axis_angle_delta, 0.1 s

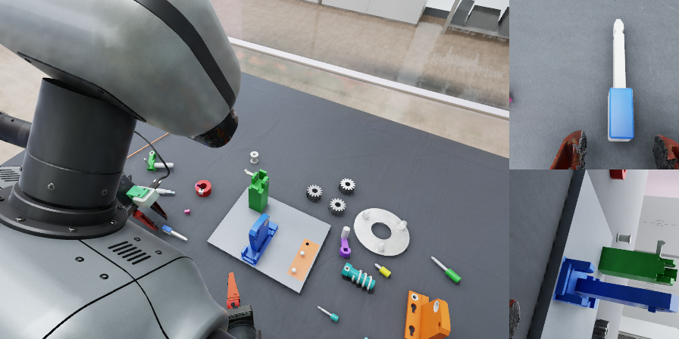R 164 -64 82, 72 62 -30, 22 20 95, 79. L 230 217 30, 3 -69 -72, -100 -5 0, 29. Camera 4 -197 696, 57 33 -76, 50 -87 0

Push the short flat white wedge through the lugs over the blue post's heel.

right position: 0.0 0.0 0.0; gripper: 7.8
left position: -0.1 -1.2 -1.0; rotation: -0.99 0.01 0.12 0.6; gripper: 2.8
